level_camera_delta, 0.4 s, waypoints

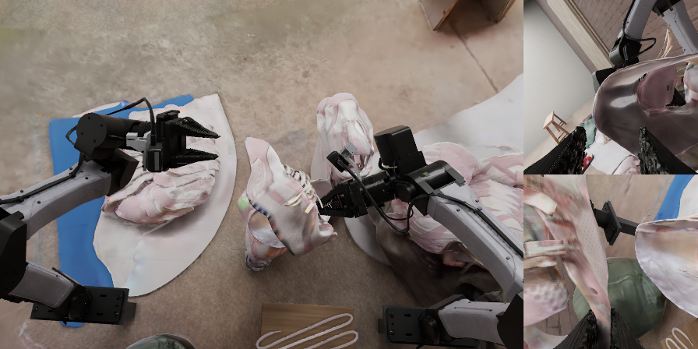R 110 748 214, -91 34 -22, 23 89 40, 11. L -89 631 295, 96 -16 -22, -7 64 -76, 36. Camera 1319, 0 93 36, 100 0 0

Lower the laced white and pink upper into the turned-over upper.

R501497500501500500489 L506499508498497500499
